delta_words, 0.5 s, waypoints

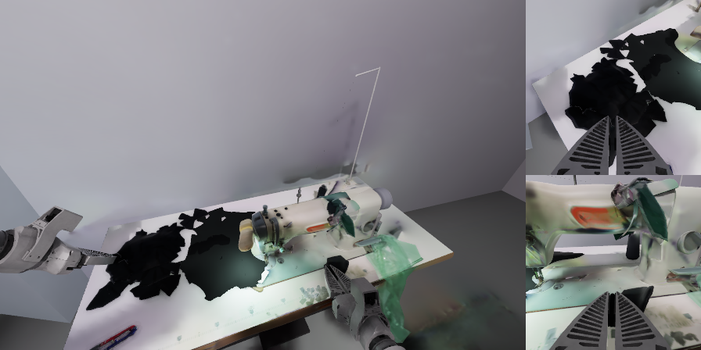R 212 625 402, -15 34 93, 99 0 16, 8. L -442 530 379, 21 84 50, 92 -1 -38, 8. Base. Camera 667, 0 54 84, 100 0 0

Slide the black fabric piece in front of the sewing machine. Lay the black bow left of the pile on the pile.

R left 1 down 15 near 53 ccw 1 tipright 1 open 26 L left 59 down 57 near 50 tipnear 1 ccw 19 open 22
